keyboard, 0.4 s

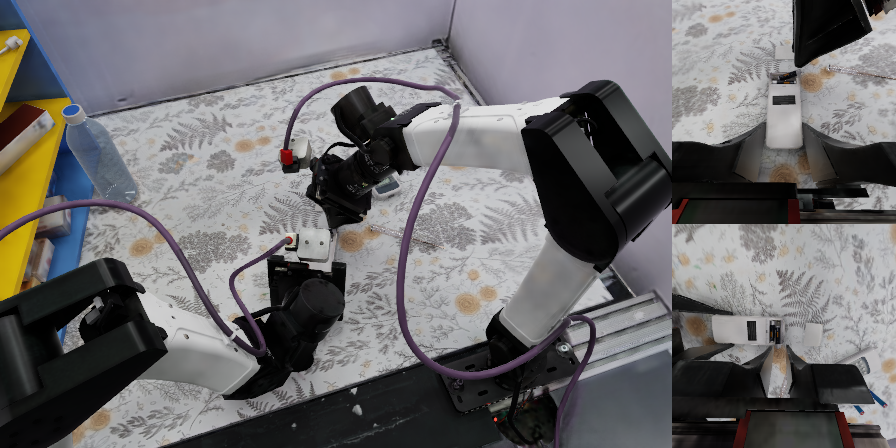R -10 639 464, -61 79 7, 8 -3 100, 20. L -40 680 369, 11 37 92, 99 0 -11, 55. Camera 702, 0 82 57, 100 0 0

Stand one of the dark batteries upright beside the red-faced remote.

R> f10 x1 L> x15
